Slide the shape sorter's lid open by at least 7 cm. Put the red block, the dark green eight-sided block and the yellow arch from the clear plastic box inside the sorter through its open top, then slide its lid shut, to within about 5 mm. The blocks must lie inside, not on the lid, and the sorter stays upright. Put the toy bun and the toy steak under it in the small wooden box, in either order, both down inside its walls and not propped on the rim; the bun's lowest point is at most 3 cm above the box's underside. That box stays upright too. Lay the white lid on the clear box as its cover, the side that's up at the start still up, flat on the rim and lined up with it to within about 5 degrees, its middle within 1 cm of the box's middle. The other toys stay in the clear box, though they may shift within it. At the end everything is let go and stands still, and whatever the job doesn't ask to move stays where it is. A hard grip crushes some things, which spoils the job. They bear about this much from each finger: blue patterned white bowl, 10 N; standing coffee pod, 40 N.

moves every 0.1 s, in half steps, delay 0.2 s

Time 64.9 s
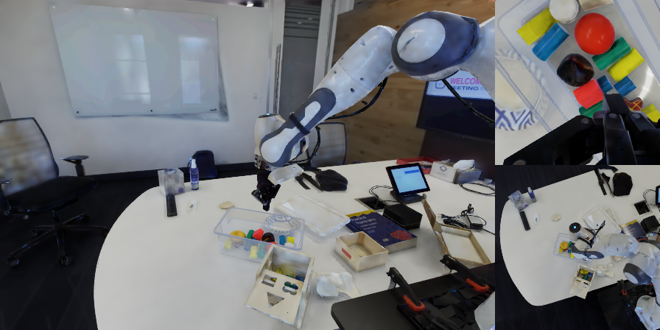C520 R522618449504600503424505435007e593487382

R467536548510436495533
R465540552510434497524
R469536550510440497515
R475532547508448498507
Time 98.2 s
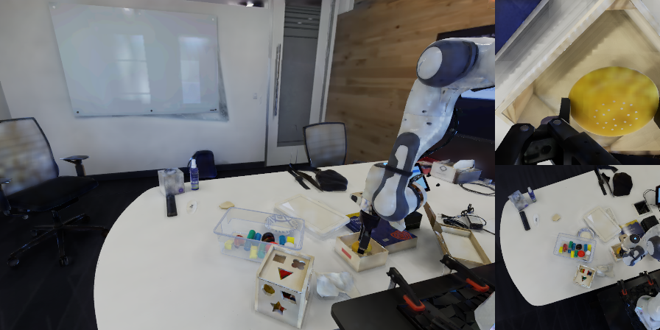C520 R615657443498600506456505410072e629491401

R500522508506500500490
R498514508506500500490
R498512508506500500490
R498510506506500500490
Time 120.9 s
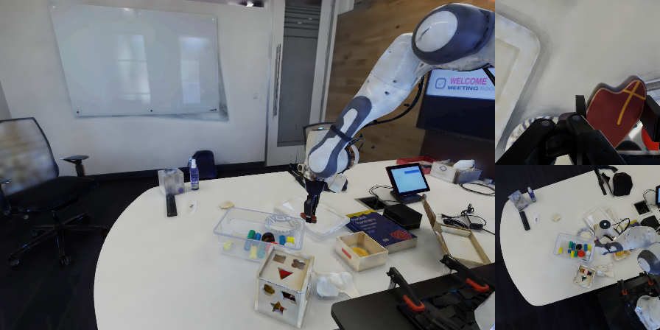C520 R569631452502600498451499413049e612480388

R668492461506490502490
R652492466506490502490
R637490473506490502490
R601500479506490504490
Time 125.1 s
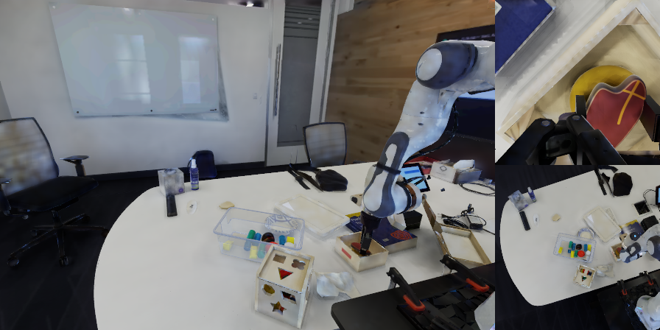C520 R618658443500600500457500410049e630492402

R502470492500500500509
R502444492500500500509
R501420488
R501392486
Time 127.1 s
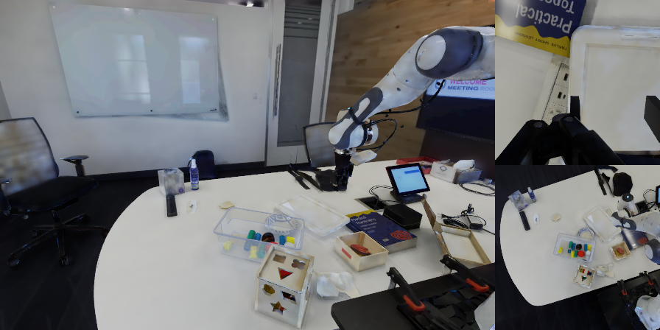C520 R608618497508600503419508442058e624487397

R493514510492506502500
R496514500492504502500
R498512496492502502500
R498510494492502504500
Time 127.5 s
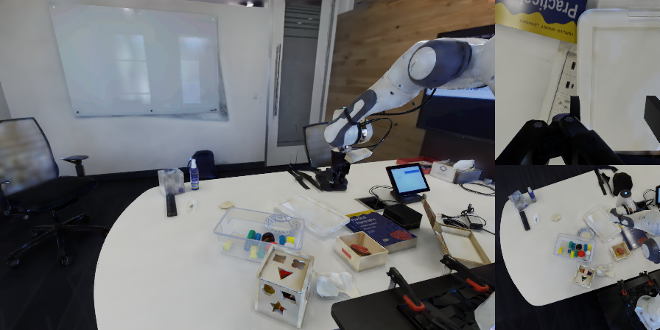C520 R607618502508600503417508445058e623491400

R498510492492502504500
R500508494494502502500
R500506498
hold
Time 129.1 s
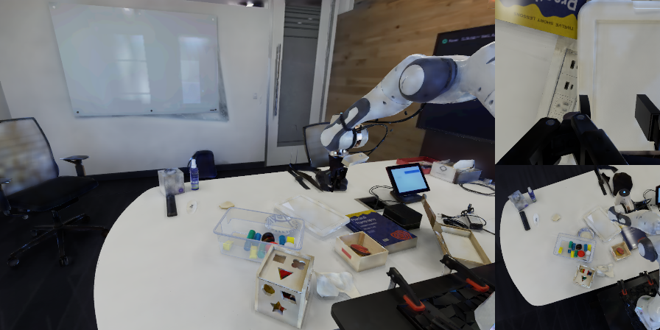C520 R606627507507600499417506445043e622503405

R501612548
R502584534
R501560526
R503544520
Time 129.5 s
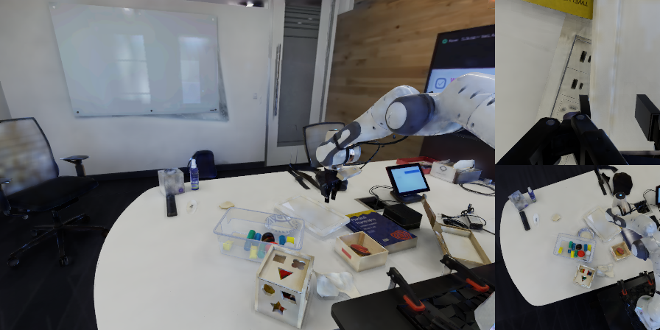C520 R606645514507600499418506444043e622522410

R505538516
R506532508
R508530502
R508520502
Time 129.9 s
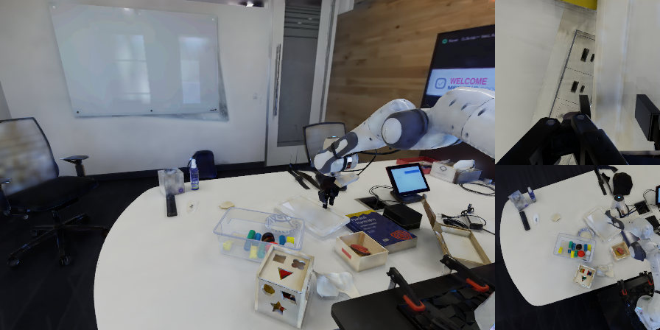C520 R605652515507600500418506444043e621531411

R508510504
R508504508
R507500510502502504500
R507502510502502504500
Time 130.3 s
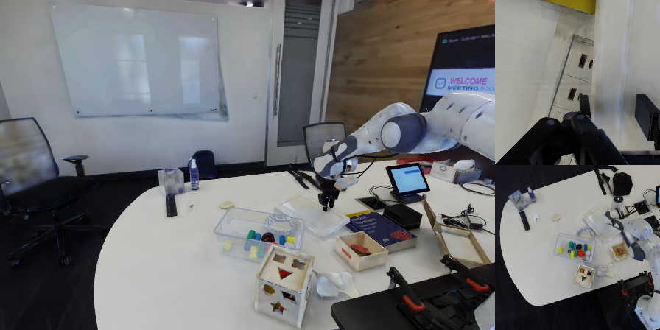C520 R606655514508600499418506443043e621534411

R506502508
R506504506
R502504504
R498502504
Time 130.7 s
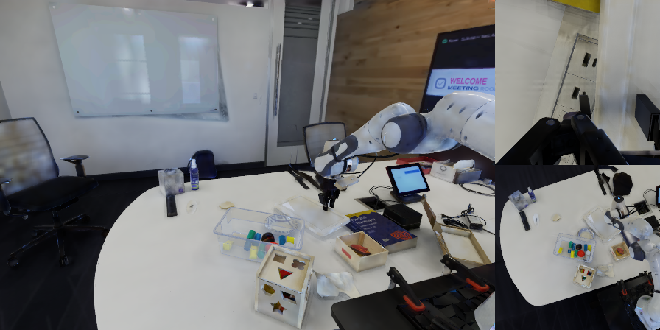C520 R606655515507600500418506444043e622534411

R496502502
R494500502
R496500502
hold
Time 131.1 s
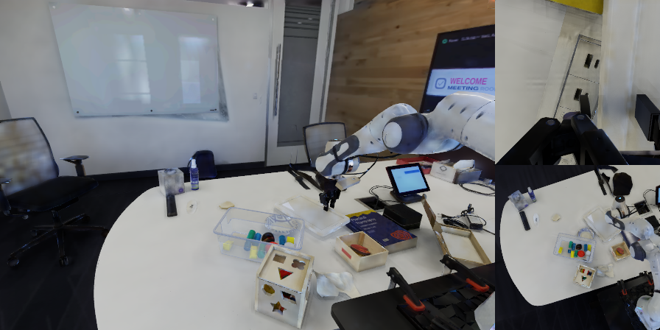C520 R607655515506600500417505444043e623534411

hold
hold
hold
R502500500500500500460
R502500500500500500460
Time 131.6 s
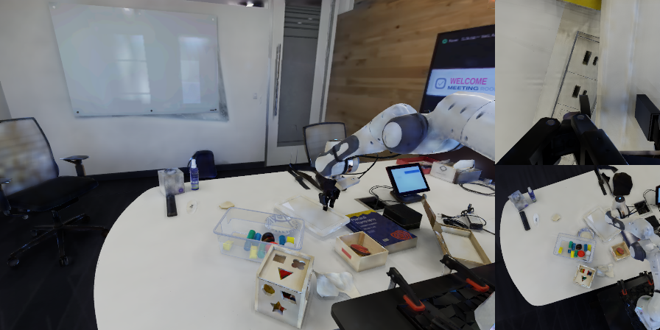C520 R606655515505600500417505444043e623534411

R502500500500500500460
R504500498500500500469
R504502496500500500477
R504502496500500500478
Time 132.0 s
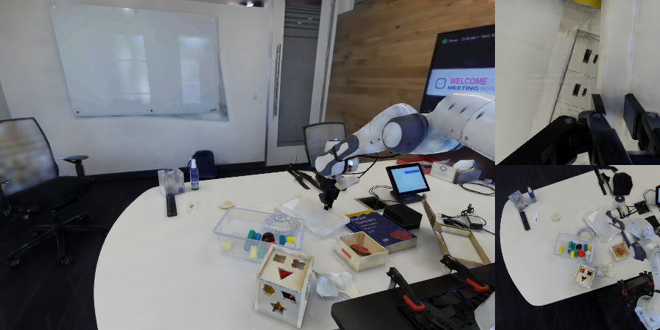C520 R606655516505600500417505444022e623534411

R504500496500500500478
R504500496
R504486492
R505470488
R503444488
R503418488
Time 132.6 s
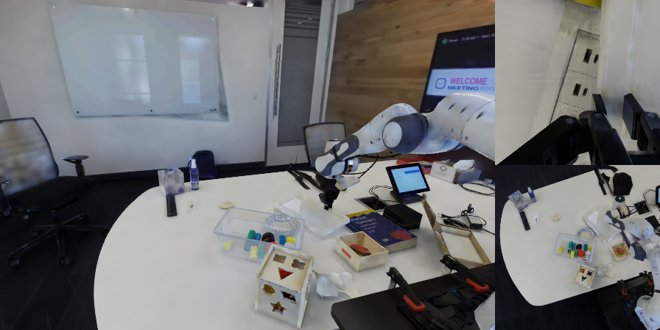C520 R606655516505600501417505444021e623533411

R501378488
R499348488498496498490
R480332471496490498490
R461328450494484498490
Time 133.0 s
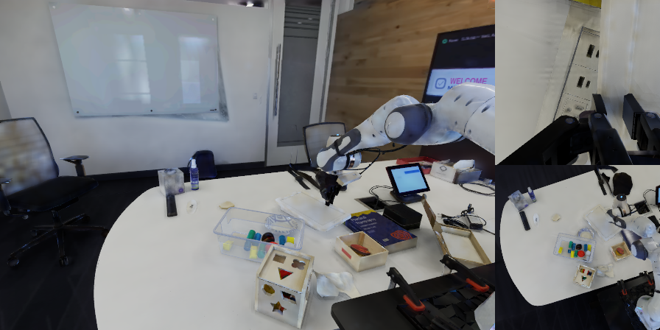C520 R607647517505600503417505444021e623526411

R419370416494474498490
R386410390494468498490
R361450373494462496490
R353470372498460498490
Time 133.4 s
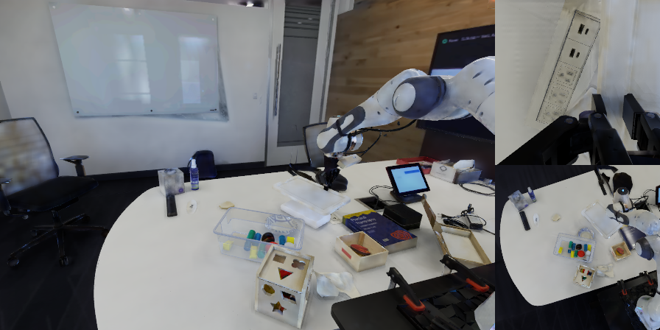C520 R600627515503600504422505438021e622509407

R357478378502460498490
R364476385502460498490
R368470391504460498490
R368466397504460500490
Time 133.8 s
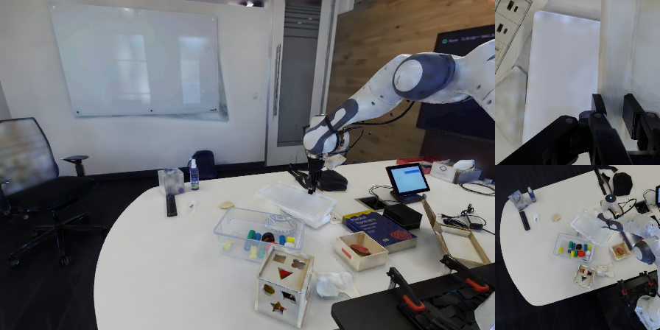C520 R575625498501600504436503423021e615499402

R368466401504462500490
R371468403504462500490
R383470414504466500490
R396472426506468500490
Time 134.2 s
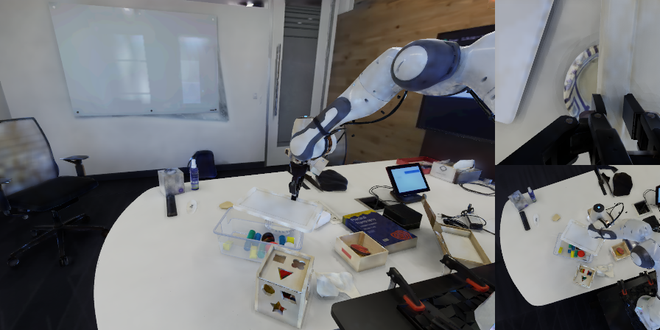C520 R553625482499600504453503412021e608494397

R425490446506474498490
R450508465504480498490
R475516483504486498490
R490520499504492498490
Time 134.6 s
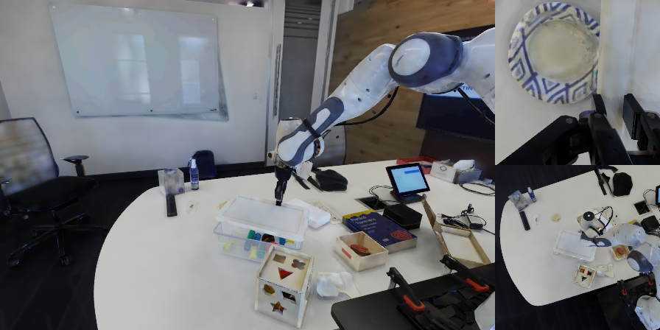C520 R536625470497600505468504405021e602493393

R494512506
R497504510
R495496512
R495490512
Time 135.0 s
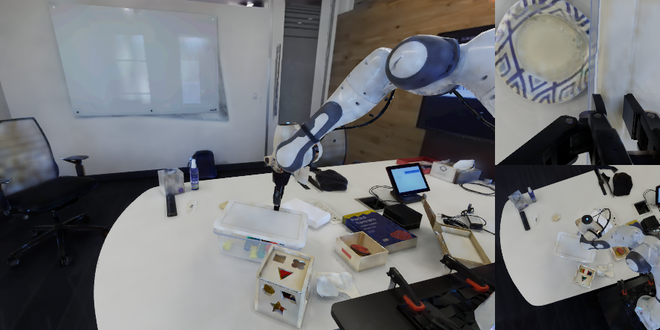C520 R534628468497600505472504404021e601494393

R495488512
R495490512
R497490512
R497490510
R498494506
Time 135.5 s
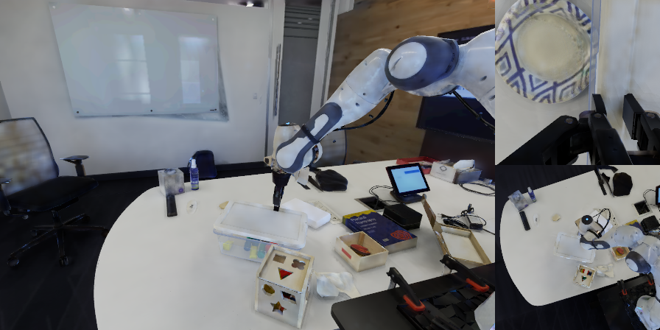C520 R534628468497600506472505404021e601495393

hold
hold
hold
R502500498
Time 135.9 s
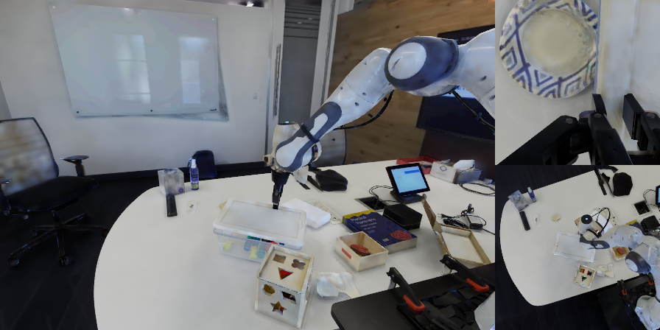C520 R534627470497600507473506404021e600495393

hold
hold
hold
hold
hold
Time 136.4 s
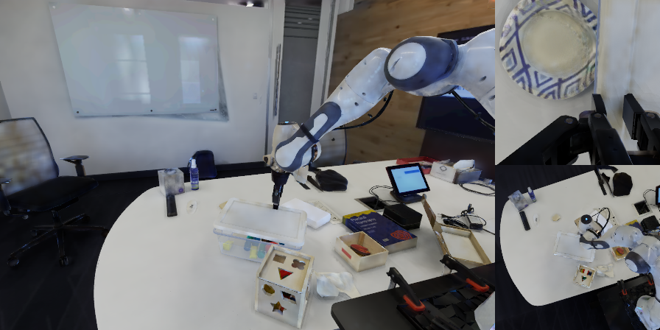C520 R534627470497600507473506404021e600495393

R500508496
R500518494
R500526494
R502534496
R500532498
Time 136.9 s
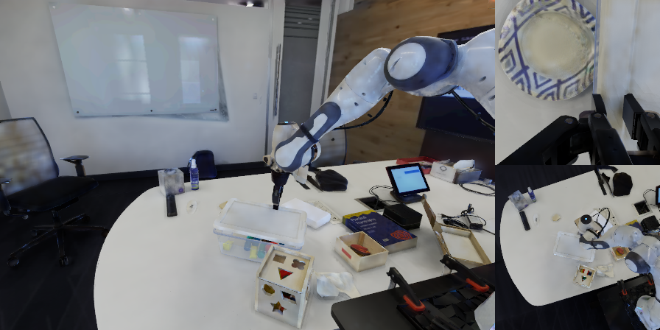C520 R534628469498600507472506404021e600495393

R498528502
R488520509
R479514515
R479512515502500502490
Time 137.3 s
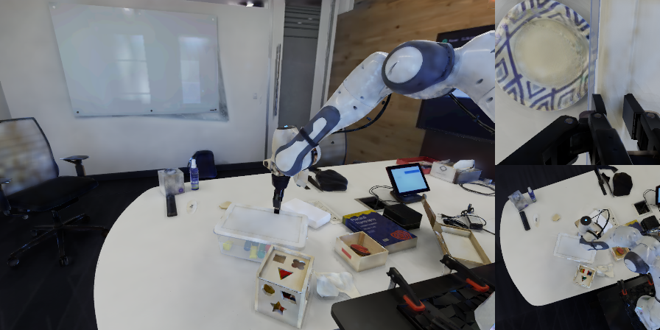C520 R535632467499600505472505404021e599497394

R483514513500500498490
R490516509
R496516506500500496490
R501514514
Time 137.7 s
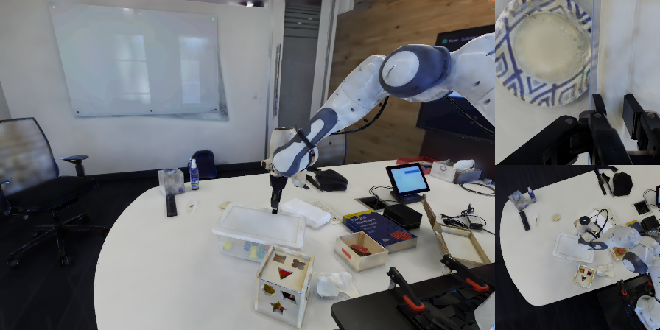C520 R533632468499600506472505404021e598498394

R505512520
R503514518498500500490
R503520512494500500490
R498524506492498502490
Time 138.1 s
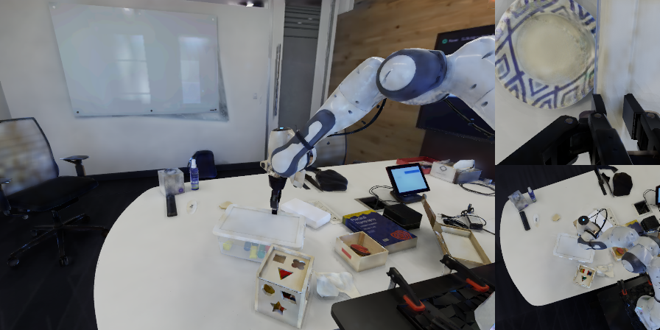C520 R533633470501600505472506404021e597500394

R498528502490498505490
R498524502490498505490
R498520500492498506490
R498516500492498506490
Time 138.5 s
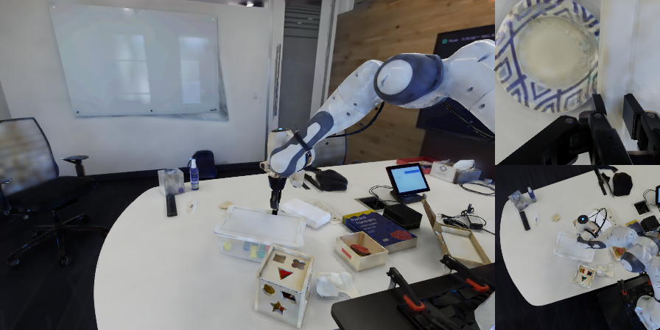C520 R534635471503600504472505404022e597502395

R498514500494498506490
R498512500494498506490
R498510498494498506490
R498508500494498506490
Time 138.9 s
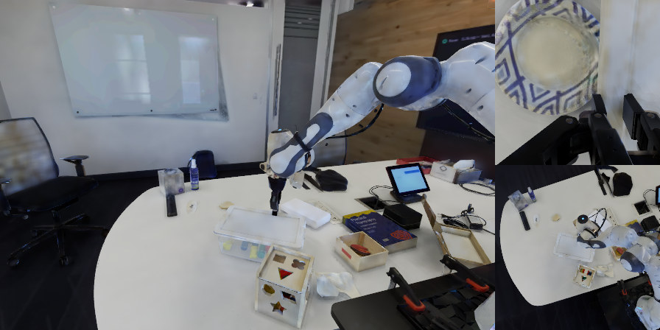C520 R534636471502600503472504404021e597504396

R496504500
hold
R496498498
R498496498
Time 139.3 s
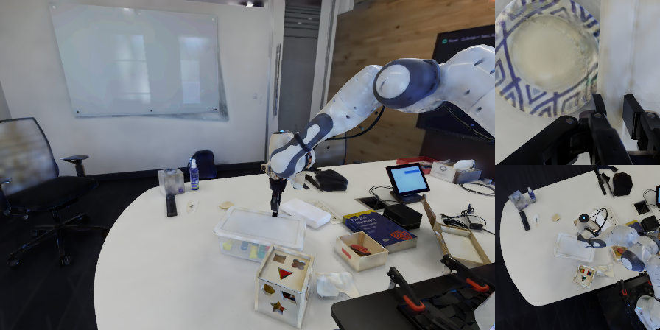C520 R534638471500600501472501404021e598505397

R498498496
hold
hold
hold
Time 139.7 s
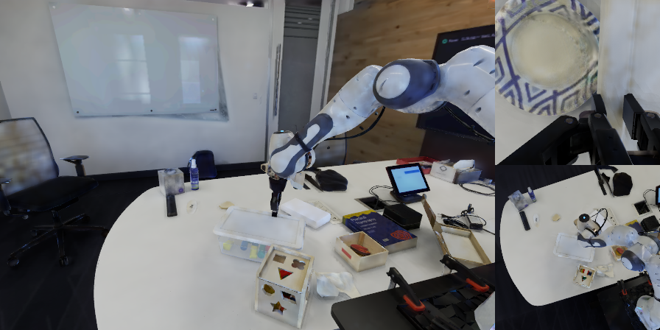C520 R533637471499600500472500404021e599505397

R506484494500500498522
R509470489500500498522
R509446487500500498522
R511424485500500498515
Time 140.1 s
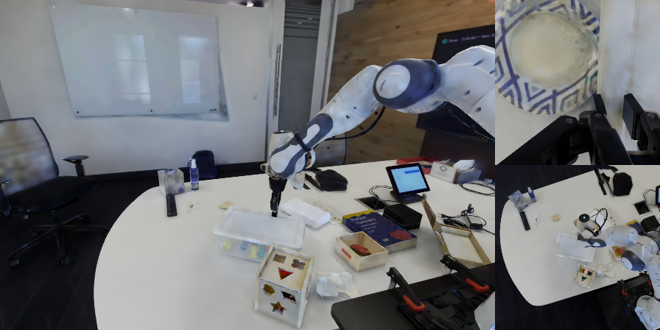C520 R533637471499600500472500404025e599504397

R520404461500500498506
R531394436
R543388408
R552384389
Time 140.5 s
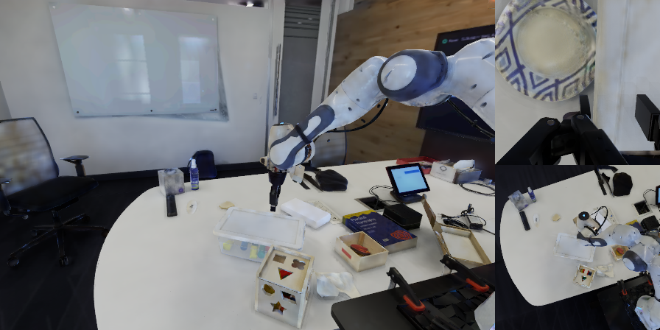C520 R532628471499600501473501404044e600499395

R554394391
R555404399
R550428419
R543448438502506498500
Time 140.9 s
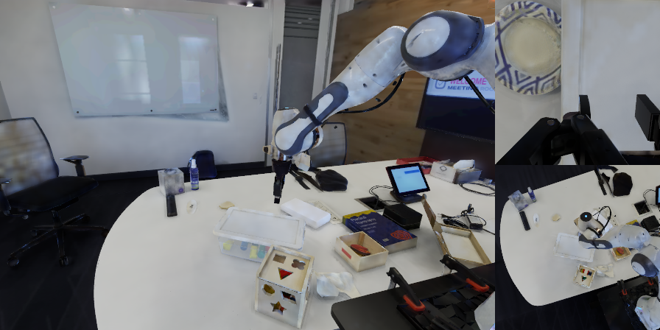C520 R534613459499600500475500403044e604484387

R534470458502506498500
R527486473502506500500
R519494483
R515496489
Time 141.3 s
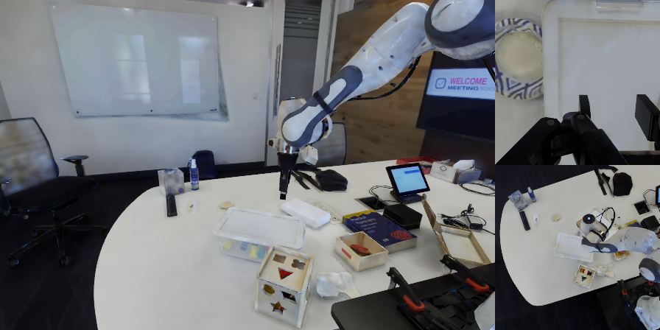C520 R538606452500600500475500403044e607475381

R512494493
R508494494
R506492496
R504494496
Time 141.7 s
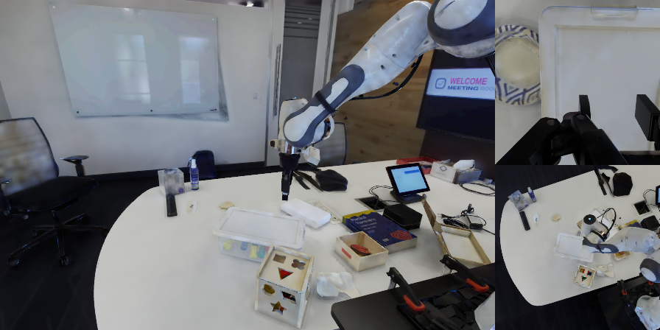C520 R540606451500600499474499404044e608474380

R504496498
hold
hold
R498502504
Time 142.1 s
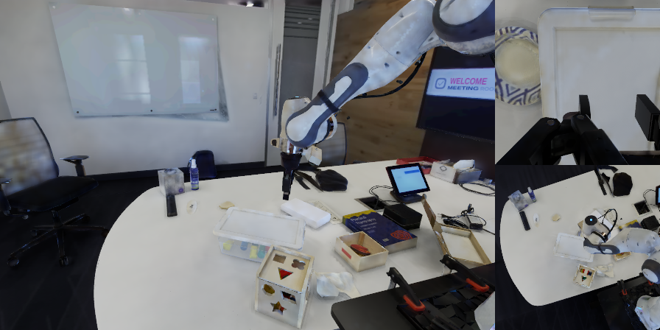C520 R540605450499600500472500404044e609473379

R498502504
R498502504
R498502504
R498502504
R498502504
R498502504
R498502504
R498502504
R498502504
R498502504
R498502502
R498502502
R498504502
R498504502
R498504500
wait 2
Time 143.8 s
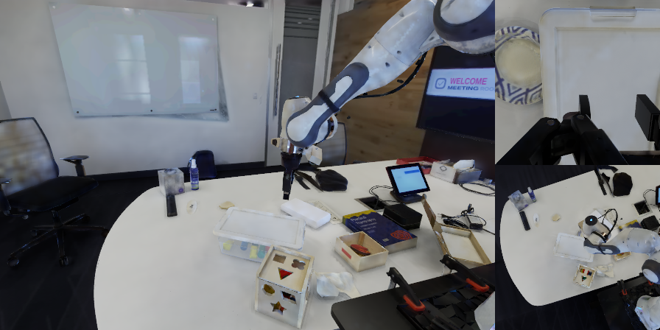C520 R540605450499600501472501404044e609473379

hold
hold
hold
hold
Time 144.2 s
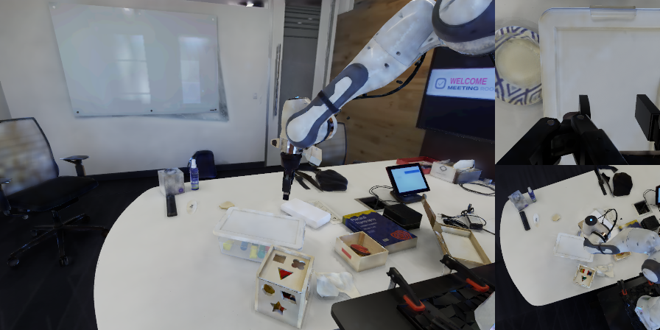C520 R540605450499600501472501404044e609473379

hold
hold
hold
